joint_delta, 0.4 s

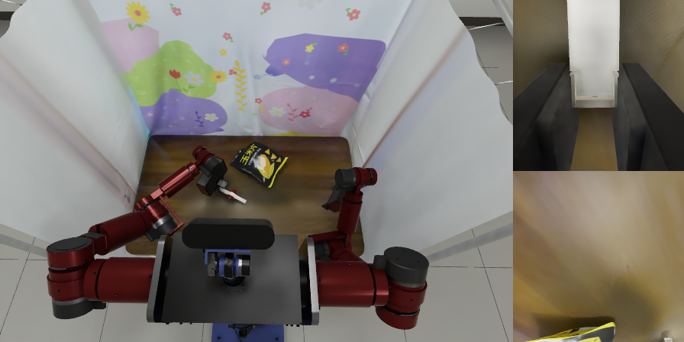R joints 134 -112 92 96 -7 -132 -54, 366 -344 143, 12 22 -97, -88 48 0, 78. L joints -127 -111 134 -49 -21 87 70, 449 129 33, -9 -15 -98, -90 45 1, 15. Camera -89 -49 1257, 46 1 -89, 2 -100 0

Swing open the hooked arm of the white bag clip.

L501451538563499466562485
